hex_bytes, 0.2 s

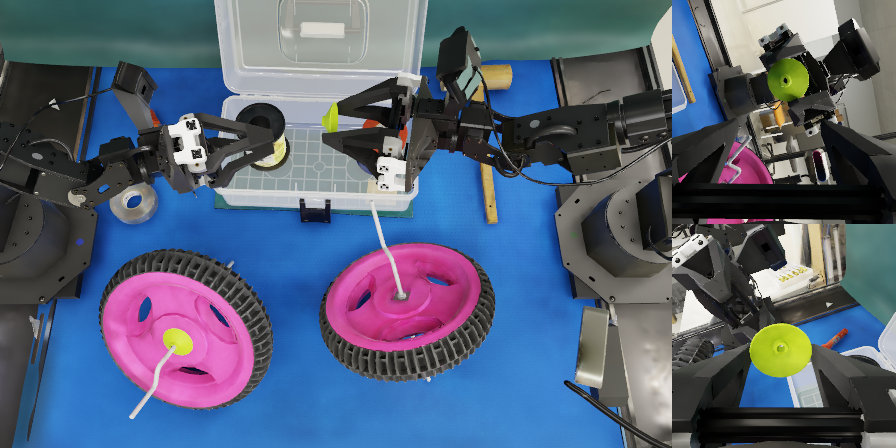R -4 529 328, -98 8 19, 20 25 95, 42. L -90 533 306, 96 2 28, 10 -96 -28, 61. Camera 805, -1 93 35, 100 1 0

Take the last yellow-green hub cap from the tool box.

8008008008008008007458937D28B573894C61A112
